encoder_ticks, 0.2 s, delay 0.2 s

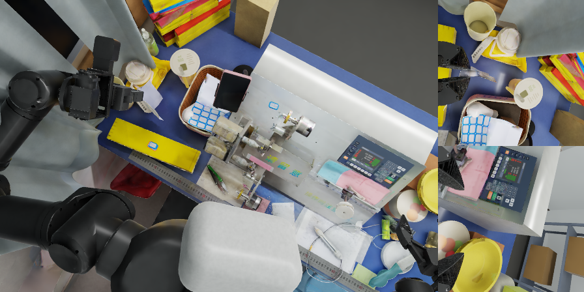R joints 3 -8 -48 -129 33 47 93, 376 -455 222, 76 29 -59, 37 -93 2, 92. L joints 43 62 57 -130 151 59 76, 314 394 257, 41 0 -91, 20 -98 9, 8. Camera 153 49 1118, 15 8 -98, 46 -89 0
2081,1959,1504,579,2418,2582,3109,92,2537,2758,2694,570,3760,2723,2918,8

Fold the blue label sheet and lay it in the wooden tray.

2081,1959,1504,579,2418,2582,3109,92,2611,2783,2818,536,3857,2504,3001,0
